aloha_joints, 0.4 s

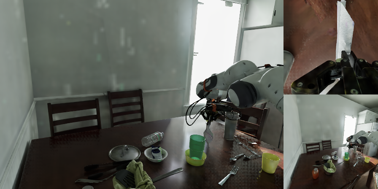R joints -36 58 -24 -61 25 125 -2, 635 523 152, 15 11 -98, -54 84 1, 9. Camera -558 170 592, 77 60 -22, 62 -78 3
[-0.629, 1.012, -0.427, -1.059, 0.441, 2.176, -0.031, 0.10]

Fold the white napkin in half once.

[-0.669, 0.949, -0.436, -1.172, 0.440, 2.205, -0.113, 0.00]
